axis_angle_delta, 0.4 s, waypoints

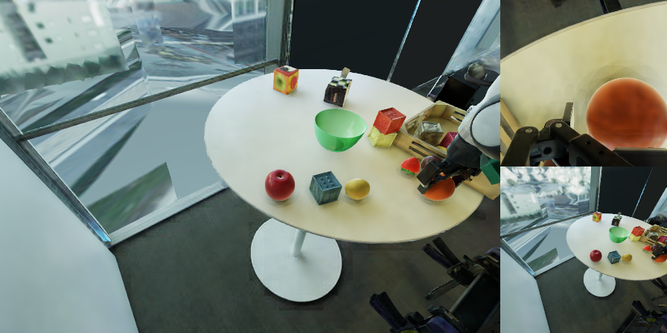R 375 -171 26, 0 0 -100, 37 93 0, 86. Camera 312 441 511, 59 -39 -71, -56 -83 -1

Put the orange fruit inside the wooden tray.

position: 0.3 0.2 -0.3; rotation: 0.07 0.08 0.99 2.2; gripper: 2.7
